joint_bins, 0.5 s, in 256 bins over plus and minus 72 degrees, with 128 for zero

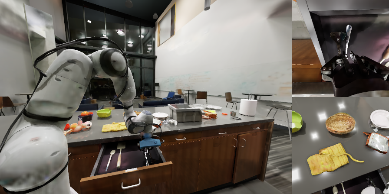R joints -15 25 6 -138 32 169 -78, 499 -96 -79, 15 10 -98, -59 81 -1, 24. Camera -83 -387 436, 89 44 -13, 44 -90 -1

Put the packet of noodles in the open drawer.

133 101 121 131 104 100 144 0
